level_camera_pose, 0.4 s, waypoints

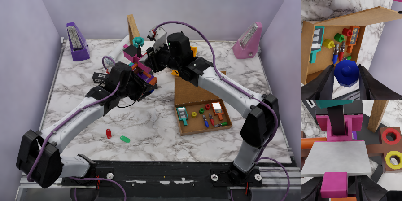R 2 677 577, -69 39 62, 66 -1 75, 22. L 6 732 476, 53 57 62, 49 -81 32, 23. Camera 936, 1 87 50, 100 -1 0
R501669394431539562566499575022 L502683369553557562549419532023

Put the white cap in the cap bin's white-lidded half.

R501669394431539562566499575037 L502683369553557562549419533010
